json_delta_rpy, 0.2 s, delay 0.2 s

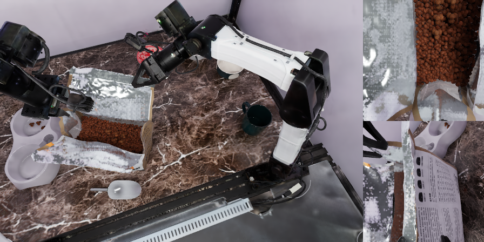R 321 -47 260, -4 85 -52, 65 -38 -66, 31. L 299 151 261, 8 -24 -97, -87 46 -19, 28. Camera -72 -34 790, 41 -15 -90, -32 -95 1

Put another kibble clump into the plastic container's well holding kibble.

{"left": {"position": {"x": -9.7, "y": -12.3, "z": -22.9}, "rotation": {"roll": 0.6, "pitch": 0.7, "yaw": -0.1}}}
